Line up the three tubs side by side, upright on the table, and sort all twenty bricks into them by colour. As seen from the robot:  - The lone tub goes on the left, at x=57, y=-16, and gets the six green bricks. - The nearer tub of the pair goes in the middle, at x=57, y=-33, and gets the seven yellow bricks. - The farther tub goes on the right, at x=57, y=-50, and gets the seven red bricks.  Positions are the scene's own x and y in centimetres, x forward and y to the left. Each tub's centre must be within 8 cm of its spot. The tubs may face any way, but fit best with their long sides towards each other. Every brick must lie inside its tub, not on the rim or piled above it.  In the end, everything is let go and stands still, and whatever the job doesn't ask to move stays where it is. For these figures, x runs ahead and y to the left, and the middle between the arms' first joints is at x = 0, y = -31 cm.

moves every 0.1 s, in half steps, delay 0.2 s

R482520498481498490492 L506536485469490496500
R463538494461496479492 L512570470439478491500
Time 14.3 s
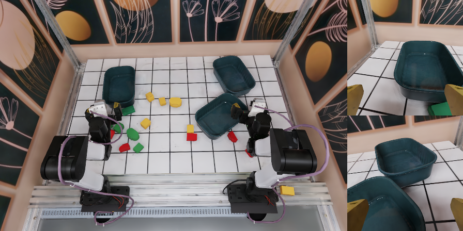C560 R574718387500525597599511497093 L411711384482516597598500519093

R419534498443476463487 L527560456412466487500
R390516503435460449491 L536534451396458487500
R373512501431440446487 L541522457387452486500
R372526487423426447491 L549522454377446485500
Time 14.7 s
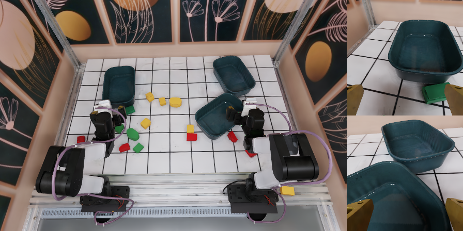C560 R564721388494541591600502505080 L416716383479539590597500523093

R382530478423416451495 L559518473387448486500
R384532474424408457500 L563518490400450486500
R381528466429398466500 L552530498429460493500
R379516462437394477500 L534542496455470497500
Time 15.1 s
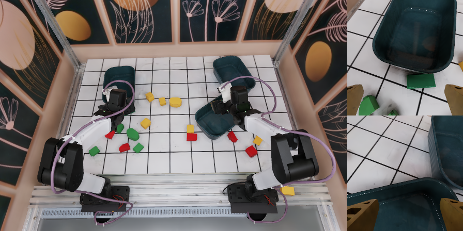C560 R544716394479566572590485541069 L426715388475572565594501535093

R379504464444392489500 L498560470470480504500
R377496469449392498500 L485558478479488507500
R371496482459396507500 L489532491491492505500
R366500490465402514500 L491516495495496505500
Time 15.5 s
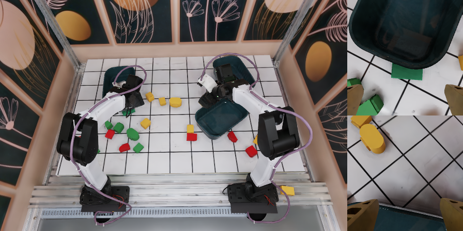C560 R523715400459584535554491584069 L433722390470586543589508546093

R368524494476422515500 L493506495
R374544495482440514500 L491506495
R412560474483464508500 L491506495
R442562471482478504500 L493506495
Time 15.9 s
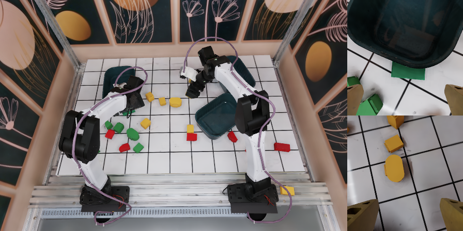C560 R505715408447583514521497598069 L433723390470586542588508546093

R472542469484488504500 L493506495
R485524478486492504500 L493506495
R491518477488494503500 L491504495
R491516479488494503500 L494500497
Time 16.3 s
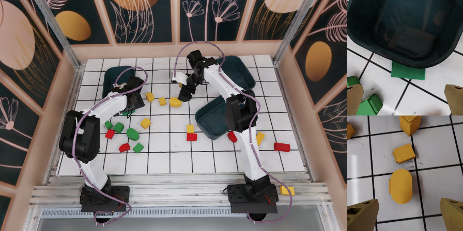C560 R496722407445584506511500599069 L433724390470586541588509546093

R491516479488494503500 L494500497
R489516479488494503500 L496500497
R491514479488496503500
R494512485490496503500
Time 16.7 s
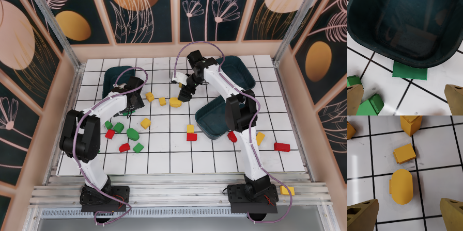C560 R496723407444583505510501599069 L432724389468586540588510547093

R496504486494498501500
R497502490
R499500494
hold
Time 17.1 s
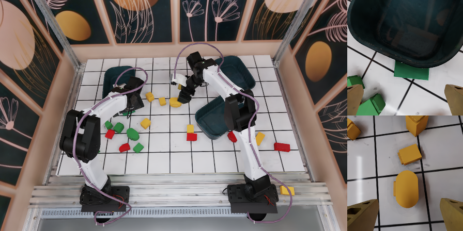C560 R495724405443582501509504600069 L432724389468586540588511547093

hold
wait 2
R502522514510504487500 L510516519502510486500
R499546526521508473500 L520534536505518471500
R491566525524508469500 L519558540508524465500
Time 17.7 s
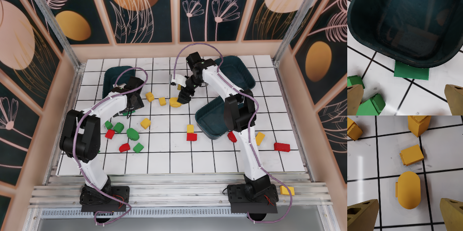C560 R495724404444583501508505600069 L432724389468586540588511547093

R481576526528508468500 L513574541510524463500
R483568524522506479500 L510566529509518475500
R487558526517506490500 L511548527512512484500
R497540529511508495500 L515524524509510489500
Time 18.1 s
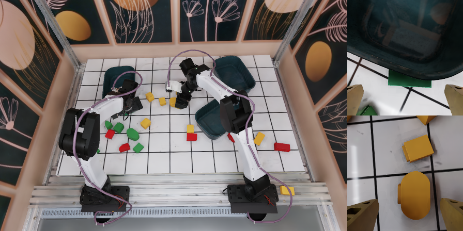C560 R492733402454589504506499600069 L430734391479589540590502543093

R503528528510510497500 L515514520503508492500
R505518528510510497460 L514506518503508492460
R507512525509508495460 L512498519503508492460
R508498519507508495460 L516486512503508492460
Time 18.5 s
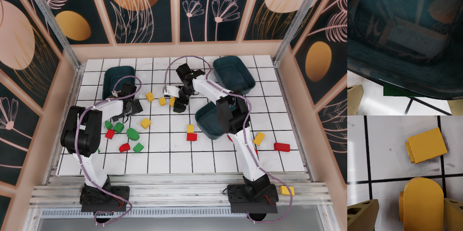C560 R491739401456590504506498600050 L430740391481590540591500542076

R512488513503506496460 L516482500501508494460
R519460510503506496460 L517452492499506494460
R525430509503506496460 L518422484499506494460
R526404517506506497490 L521396491505506491490
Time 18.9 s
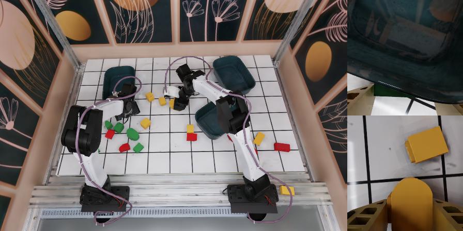C560 R491739401456590504506499600042 L430740391482590539591501542063

R521384526512506501490 L525380505513506490490
R516398528516506502490 L528404513515506490490
R519424524514506500490 L523438509511506491490
R521438520512506501490 L516466502505504491490
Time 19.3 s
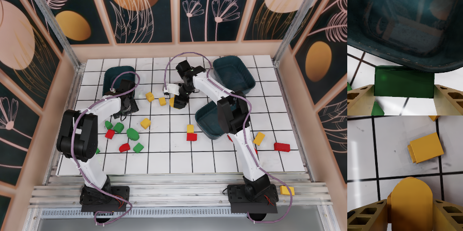C560 R491733401457590502506501600042 L430730389482590539591501541063

R517438524514504502490 L515470504505504491490
R516436528516504502490 L517468508507504491490
R514436529517504504490 L518468512509504491490
R511440527516504502490 L516468512509504491490
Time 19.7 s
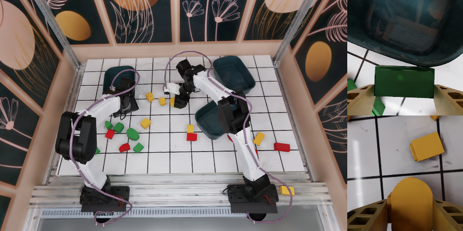C560 R492732400458591501506502600042 L431728388482591538591501540063

R508452519514504502490 L514472512509502493490
R503476512510502499490 L511482509505502495490
L506494503
R500516500 L504502500
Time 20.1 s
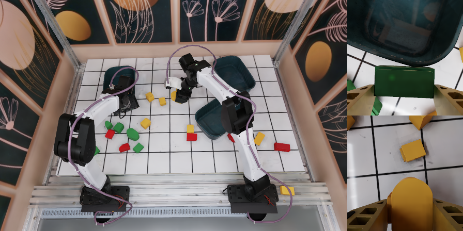C560 R493724403456589508508495600042 L432724389485590542592497540063

R498518498
R498518498
R498518496
R498518496
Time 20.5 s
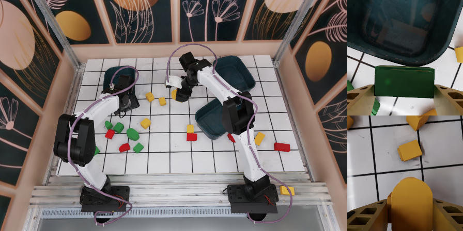C560 R494722404457590510509493599042 L433724390486590542592496539063

R498518496
R498516498
R500516498
R500516498
R500516498
R500514498
R500512500
R498510502
R498508502
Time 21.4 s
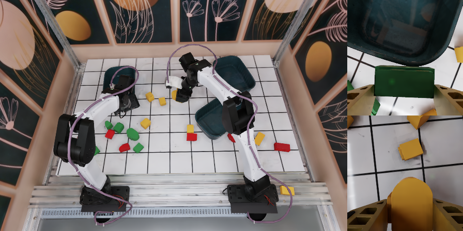C560 R494723403457590509509494599042 L433724390486590542592496539063

R498504502
hold
R498494502
R498494502
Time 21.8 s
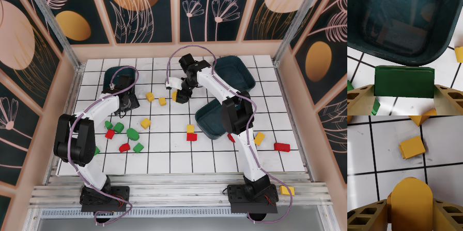C560 R494725403458590508509495600042 L433724390486590542592496539063

R498494502
R498494502
R498496502
R498496500
R498496500
R500496500
R500496500
hold
R528492499500510496490 L495488491496498498490
R558490495499522492490 L494472483490498497490
R612478476492544483490 L481466496486478486490
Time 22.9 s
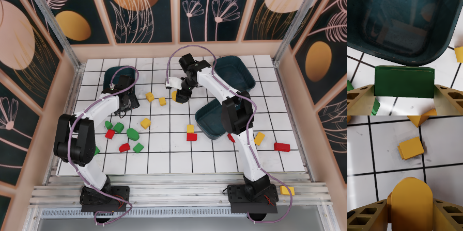C560 R494725403458590508509495599042 L433724390486590542592496539063

R660444470491564477490 L472456518487460473490
R681414478497580474490 L459462547489430457490
R684408475501590472490 L446490555482406448490
R678426470501590474490 L446522551473392443490
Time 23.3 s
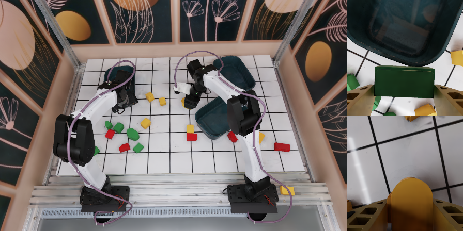C560 R510729398468595506527502596042 L431717392488591539587491549063

R673448463499588474490 L451532544470384439490
R656468473504576479490 L455538546473382443490
R639478487510564485490 L455540548473382447490
R598510498511544491490 L456556556479402456490
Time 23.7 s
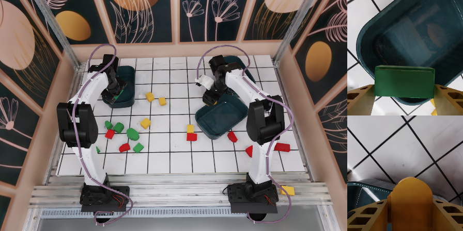C560 R539719395486597518567496574042 L420717406494596528539476589063

R562534513513528494490 L455570560483420464490
R528568517510516497490 L462586555491454477490
R512590517508508497490 L466590554498480486490
R508582513504506498490 L479578539499494492490
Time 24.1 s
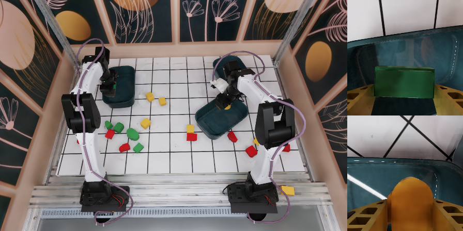C560 R550725392492598519578494563042 L413723417498597524498476597063

R509574509500506496490 L484560536501498494490
R510546503498506496514 L491542521499498494514
R510530499498506496512 L493534507497498494512
R500470480495504495511 L505470475495500495511
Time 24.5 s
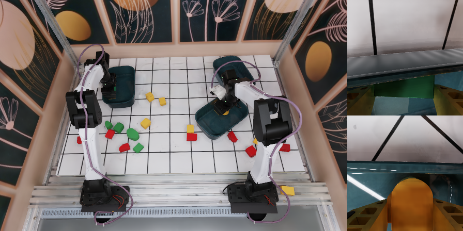C560 R550736393492598520578494562042 L410734421499598521492479597063

R486404467495504495500 L518412447494500497500
R472362469500506496500 L525378424494506499500
R459330477503508496500 L525352408494510499500
R432358488506516499500 L530374396490524503500
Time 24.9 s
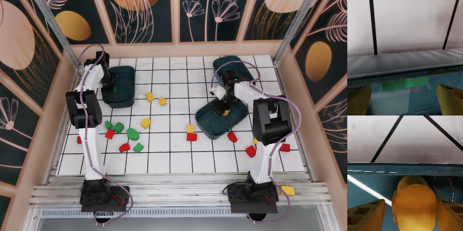C560 R549735392493598518579494561053 L410731419499598521492479597074

R416404492504524500500 L530418383483538508500
R379452503507534505500 L530482365469556510495
R352478522513542510500 L527516358463570513495
R342516527509548511500 L526540354463578511491
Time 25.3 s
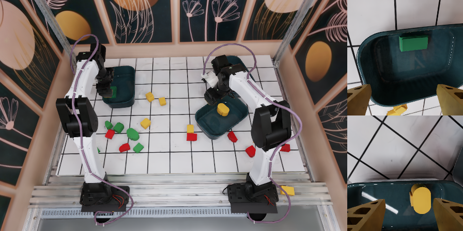C560 R535713395490596527581492558053 L415711407499598522502478598073

R344538529507552511500 L530546351465584506494
R353548532507552509500 L531550361472572503492
R355546534507552509500 L534550379482558500495
R354544540511544509500 L524550414490538499500
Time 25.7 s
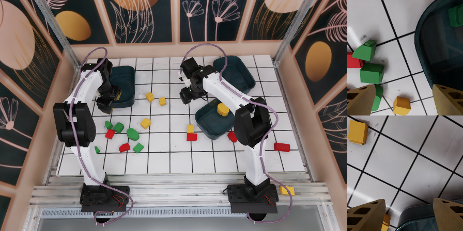C560 R507717396489595530589496546053 L420719384500600502536498593063

R358546538511536507500 L514548448494522499500
R405552528506524501500 L504528483500510498500
R450556518502516498500 L500510496502506498500
R499540506499514492500
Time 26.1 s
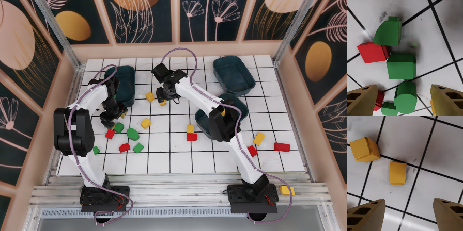C560 R479725403486592537595502532053 L424728369500600492552507585060

R515518506501512492500 L500496498
R517500508503510492500 L499496494
R517498508503508492500 L499496492
R517498506503508494500 L499496492
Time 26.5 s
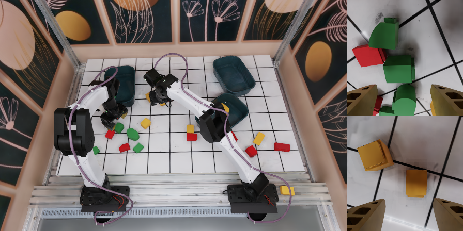C560 R473731403486592536596503529053 L424729370500600494553505585060

R519506504501506492500 L499496492
R516510502499506492500 L501496492
R514510500499504492500 L501498492
R510508501 L501498492
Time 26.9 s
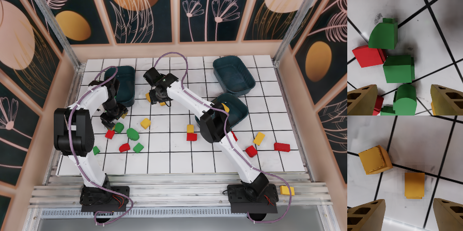C560 R474730404488592538596501527053 L424729370500600495555505584060

R504502502 L501500494
L501500494
R498496502 L501500494
L502500496
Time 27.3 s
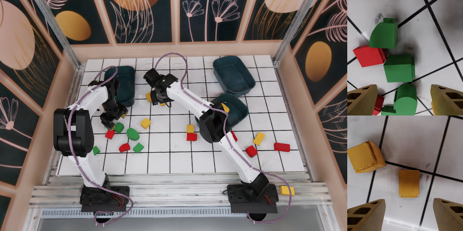C560 R475731404491592538596498526053 L424729370500600495555505584060

hold
hold
hold
hold
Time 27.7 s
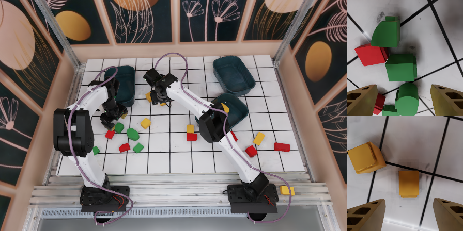C560 R475731404491592538597498526053 L424729369500600494555506583060

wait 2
R497518510502500504500 L503516510506492501500
R494534521505502507500 L504530520512486501500
R497550525505502507500 L504546520516484500500
R497554527505502507500 L505552524520484500500
R495542525507502507500 L505544526518490500500
